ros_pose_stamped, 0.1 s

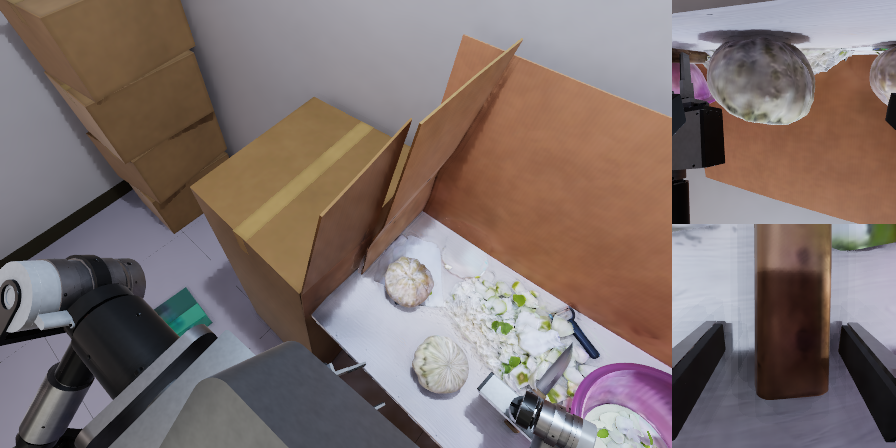R 382 -260 28, 28 -25 -93, -20 -96 20, 48. L 226 21 47, 87 -45 -20, 46 89 0, 82. Camera 72 -11 882, 44 36 -83, 64 -77 0
right_pose: {position: {x: 0.3818, y: -0.2601, z: 0.0277}, orientation: {x: 0.979, y: -0.084, z: 0.150, w: 0.113}}
right_gripper: {position: 0.0478}
left_pose: {position: {x: 0.2264, y: 0.0214, z: 0.0474}, orientation: {x: 0.180, y: 0.753, z: -0.149, w: 0.615}}
left_gripper: {position: 0.0817}

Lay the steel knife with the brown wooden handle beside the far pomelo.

right_pose: {position: {x: 0.3817, y: -0.2603, z: 0.0223}, orientation: {x: 0.979, y: -0.084, z: 0.150, w: 0.113}}
right_gripper: {position: 0.0187}
left_pose: {position: {x: 0.2264, y: 0.0214, z: 0.0474}, orientation: {x: 0.180, y: 0.754, z: -0.150, w: 0.614}}
left_gripper: {position: 0.0799}
